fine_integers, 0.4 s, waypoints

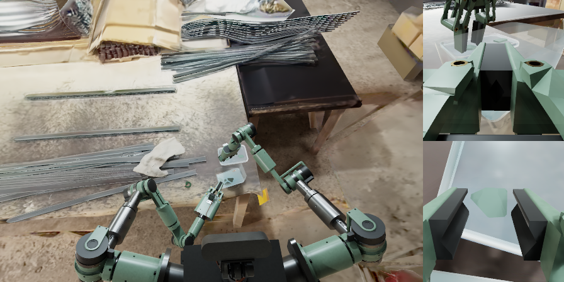R 602 -56 29, 23 9 -97, 39 -92 0, 33. L 415 -3 79, 85 -51 -12, -52 -86 1, 0. Camera -117 48 1321, 55 -1 -84, -6 -100 -2
60217,-5596,2931,-30092,-6100,-3850,3332,41460,-303,7901,20426,-5604,18024,0

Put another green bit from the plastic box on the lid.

59545,-5611,6047,-30095,-6121,-3847,4120,41467,-303,7900,20426,-5604,18026,0
